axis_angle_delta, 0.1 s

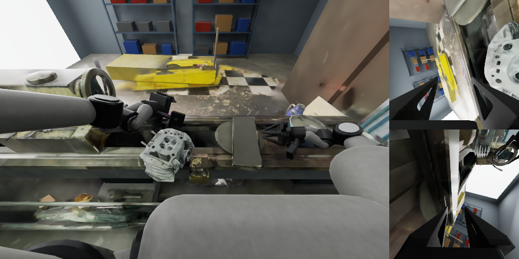R 450 -247 89, 35 83 -42, 8 42 90, 36. L 467 151 206, 71 -41 -57, -49 29 -82, 70. Base. Camera 64 59 518, 70 0 -72, 0 -100 0

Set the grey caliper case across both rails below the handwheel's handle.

right position: 0.3 -0.5 0.2; rotation: 0.28 -0.49 -0.83 1.7; gripper: 3.6
left position: 0.0 0.0 0.0; gripper: 7.0
base: 0.0 0.0 0.0
